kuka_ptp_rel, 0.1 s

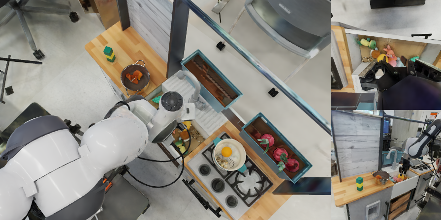R joints -22 67 10 -88 -20 158 1, 642 -122 0, 6 0 -100, 3 100 1, 58. Camera 422 -280 1064, 22 19 -96, 66 -75 0

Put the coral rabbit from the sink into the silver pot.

PTP_REL {A1 0.06, A2 0.63, A3 -0.10, A4 0.32, A5 -0.05, A6 0.29, A7 0.04}
GRIP(57.6)
